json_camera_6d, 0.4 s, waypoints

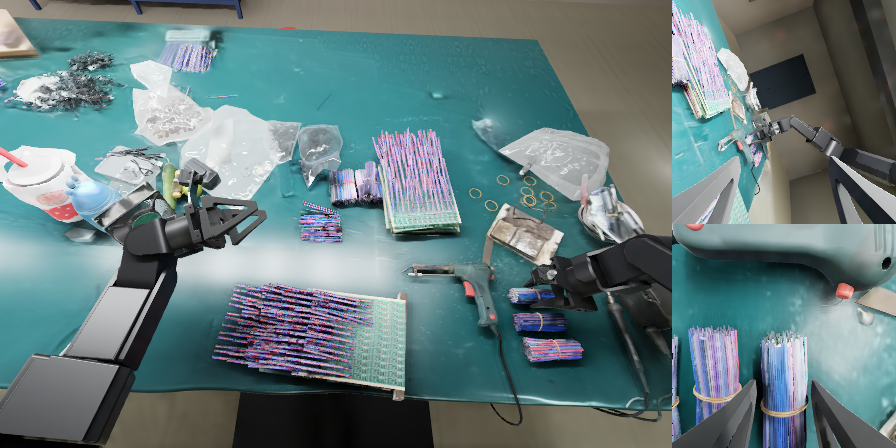R 424 153 641, -37 46 80, 1 -87 50, 41. L -135 -20 498, 95 -31 7, 2 -17 -99, 67. Base. Camera 651, 3 -50 -87
{"right": {"position": [0.424, 0.153, 0.641], "rotation": [-0.928, -0.193, -0.319, 0.008, -0.865, 0.502], "gripper": 0.041}, "left": {"position": [-0.135, -0.020, 0.498], "rotation": [-0.319, -0.936, 0.150, 0.024, -0.166, -0.986], "gripper": 0.067}, "base": [0.000, 0.000, 0.000]}

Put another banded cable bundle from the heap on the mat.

{"right": {"position": [0.422, 0.116, 0.589], "rotation": [-0.921, -0.278, -0.272, 0.107, -0.854, 0.510], "gripper": 0.043}, "left": {"position": [-0.135, -0.020, 0.498], "rotation": [-0.318, -0.936, 0.149, 0.024, -0.165, -0.986], "gripper": 0.068}, "base": [0.000, 0.000, 0.000]}
